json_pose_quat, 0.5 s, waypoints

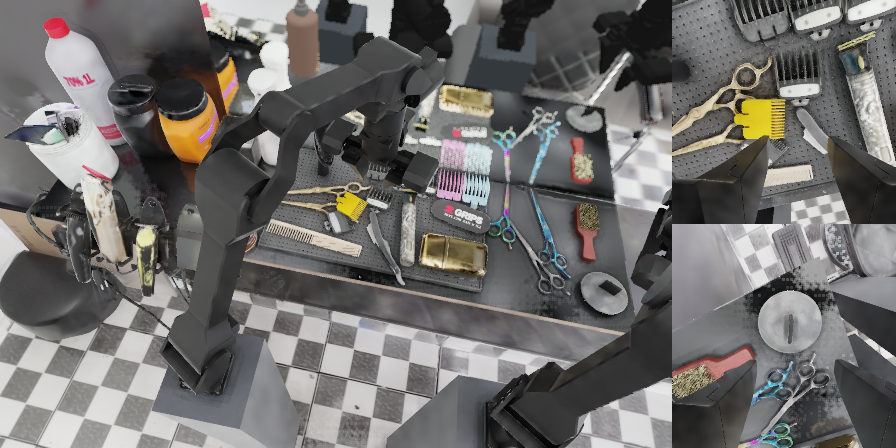R 252 -402 125, 0 0 -100, -90 44 0, 51. L 345 21 110, 4 0 -100, -32 -95 -1, 37. Camera -119 13 709, 52 8 -85, 18 -98 1
{"right": {"position": [0.252, -0.402, 0.125], "rotation": [0.000, 0.528, -0.849, -0.002], "gripper": 0.051}, "left": {"position": [0.345, 0.021, 0.110], "rotation": [0.004, -0.986, 0.165, -0.020], "gripper": 0.037}}

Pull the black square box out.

{"right": {"rotation": [0.004, 0.532, -0.847, 0.000], "gripper": 0.050}, "left": {"position": [0.337, 0.179, 0.159], "rotation": [0.027, -0.847, 0.530, -0.035], "gripper": 0.038}}
